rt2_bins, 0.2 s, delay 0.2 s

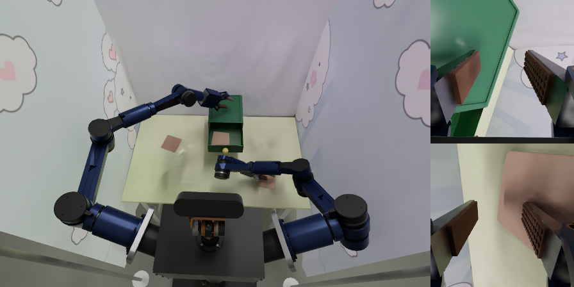R 379 -284 36, 4 -77 -64, -2 64 -77, 46. L 679 -48 286, 38 -66 -64, 32 -56 77, 45. Camera -187 -29 1282, 52 3 -85, 4 -100 -1

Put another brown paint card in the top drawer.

0 120 126 128 128 128 128 102 128 128 128 128 128 128 103
